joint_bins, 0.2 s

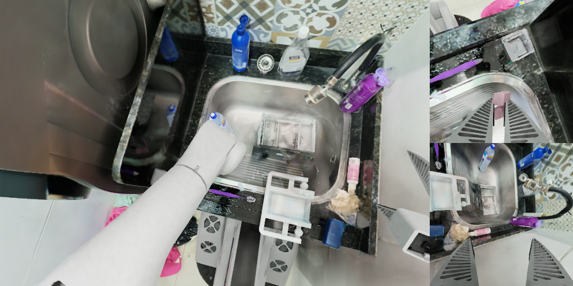R joints 129 18 167 -127 101 20 42, 462 -239 532, 57 3 -82, 82 -6 57, 119. L joints -81 -4 165 -96 17 -54 0, 466 185 266, 8 16 -98, 42 89 18, 20. Camera 354 65 1027, 23 16 -96, 22 -97 -11

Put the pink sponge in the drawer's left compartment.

128 128 128 128 128 128 128 253 153 120 128 154 157 146 141 35
